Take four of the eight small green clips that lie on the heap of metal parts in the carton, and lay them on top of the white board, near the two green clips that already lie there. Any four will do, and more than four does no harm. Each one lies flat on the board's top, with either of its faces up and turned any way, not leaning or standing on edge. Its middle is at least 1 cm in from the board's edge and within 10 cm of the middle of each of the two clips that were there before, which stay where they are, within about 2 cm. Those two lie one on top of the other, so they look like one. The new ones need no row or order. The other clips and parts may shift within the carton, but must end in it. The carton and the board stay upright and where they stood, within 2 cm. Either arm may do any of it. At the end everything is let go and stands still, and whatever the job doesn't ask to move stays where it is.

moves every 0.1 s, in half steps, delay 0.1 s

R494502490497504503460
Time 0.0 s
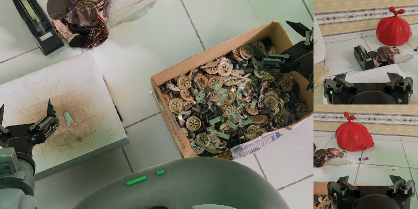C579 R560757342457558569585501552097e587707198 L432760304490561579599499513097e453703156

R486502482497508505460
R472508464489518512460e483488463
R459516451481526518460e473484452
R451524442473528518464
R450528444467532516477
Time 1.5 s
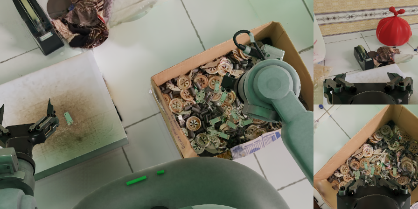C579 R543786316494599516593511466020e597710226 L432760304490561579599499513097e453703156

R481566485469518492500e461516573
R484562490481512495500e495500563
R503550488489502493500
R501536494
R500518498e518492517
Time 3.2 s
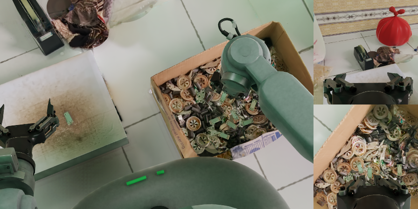C579 R544808317500600500590500457020e596709247 L432760304490561579599499513097e453703156

R500524498e517486529
R508516500
R507512498
R500506500
Re508494510
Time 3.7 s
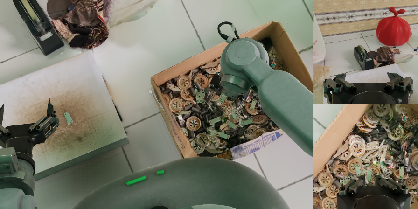C579 R544812317500600500590500457020e598708251 L432760304490561579599499513097e453703156

Re508494510
hold
hold
hold
hold
R500500500500502500486
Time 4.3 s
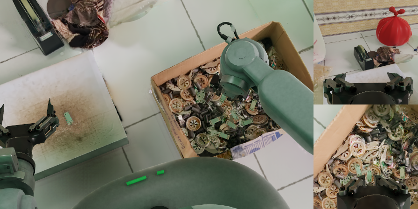C579 R544812317500600500590500457020e599707252 L432760304490561579599499513097e453703156

R500500500500502500486
R500500500500500500492
Re508494510
Re508494510
hold
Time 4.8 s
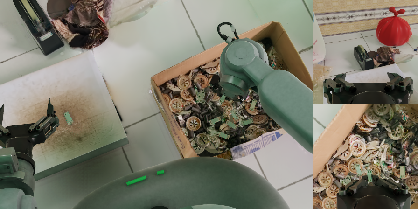C579 R544812317500600500590500457009e599707252 L432760304490561579599499513097e453703156

hold
hold
R496486499
R492472500
R483436502500502500500
R477406502500504502500e523484516
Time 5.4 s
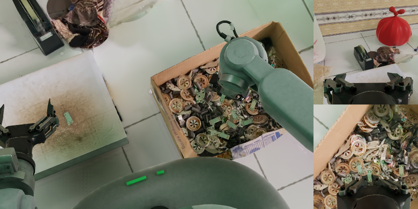C579 R543806316501600499590498456010e600706254 L432760304490561579599499513097e453703156

R455388505501508504500e518484527
R451384506500512502500
R415404501499514504500
R390424503499518506500e489460609
R381460497497516503500e465468607
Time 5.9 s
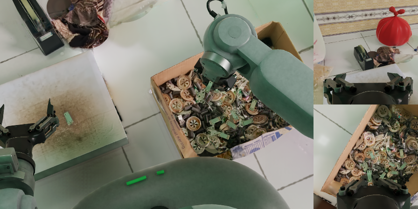C579 R524781317496600497582501443010e597703263 L432760304490561579599499513097e453703156

R387490497496516499500
R371504486493518502500
R360500490495518505500e398510545
R364502493495518503500e397504542
R366502493495516503491
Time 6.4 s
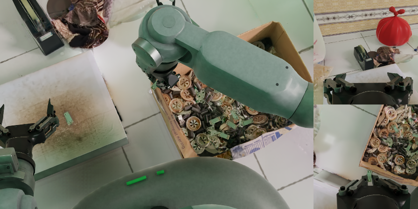C579 R494779318494600495571500429010e579701280 L432760304490561579599499513097e453703156

R367502489495514503491
R368500492497512503491
R382502493498506501491e402480529
R397504493e412470531
R435522498
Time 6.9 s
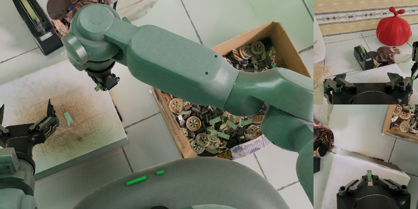C579 R464779317491599493564500423010e555700285 L432760304490561579599499513097e453703156

R454538493
R479536495
R489524495e491482520
R497512497e502482523
R511506507
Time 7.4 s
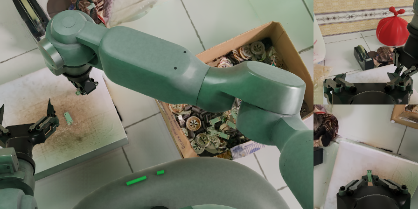C579 R457786316491599493565500424009e546697287 L432760304490561579599499513097e453703156

R507504504
R503500503
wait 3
R502506500
R500512500
R500512498
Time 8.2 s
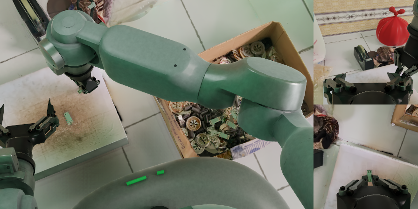C579 R458787317492599493564500423009e547696289 L432760304490561579599499513097e453703156

R500510494e504484517
R498510493e503482521
R508512508
R508514502
R502512500
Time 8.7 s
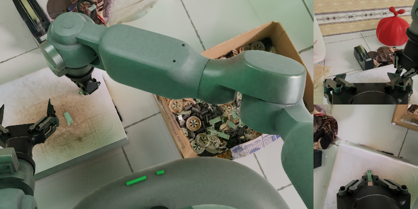C579 R458789317492599493564500423009e546694291 L432760304490561579599499513097e453703156

R499512498
R499512496
R498512493
R500500500
R500500500
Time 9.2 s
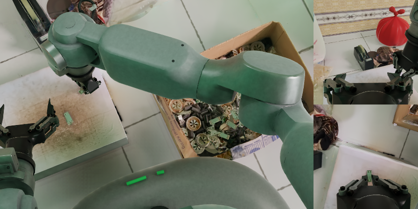C579 R458790317492599493564500424009e546694291 L432760304490561579599499513097e453703156

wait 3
R500500500500500500514
R500500500500500500510
R504486499500500500508
R509474496
R539456493502502500500
